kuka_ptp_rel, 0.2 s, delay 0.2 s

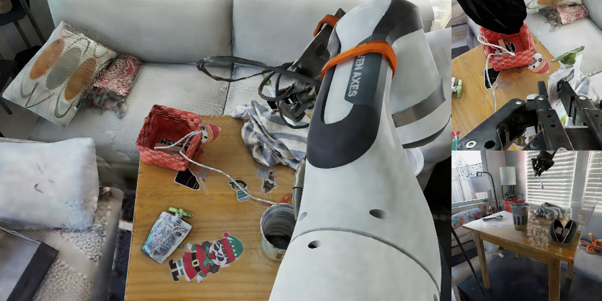R joints -21 3 8 -100 47 102 84, 619 39 264, 22 69 -69, 95 -30 0, 22. Camera 143 24 800, 53 13 -84, 25 -97 1

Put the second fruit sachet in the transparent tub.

PTP_REL {A1 -2.65, A2 3.57, A3 -2.11, A4 4.18, A5 1.09, A6 -4.14, A7 -1.17}
GRIP(0.0)
